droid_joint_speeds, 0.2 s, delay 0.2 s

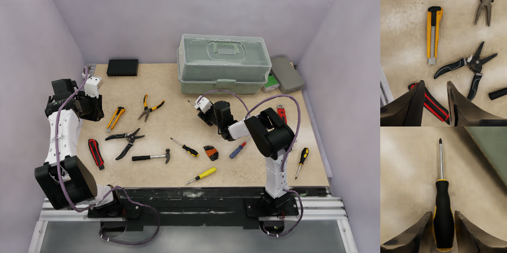R joints 31 118 52 39 -5 -28, 438 -68 24, 73 50 -47, 68 -64 37, 27. L joints 20 81 68 -41 22 28, 338 377 185, 62 -17 -77, -26 -96 0, 30. Camera -161 15 972, 48 -1 -88, -1 -100 0

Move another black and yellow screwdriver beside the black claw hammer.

[0.28, -0.79, -0.02, -0.90, -0.11, -0.05, 1.00, 0.00, 0.00, 0.00, 0.00, 0.00, 0.00, 0.68]
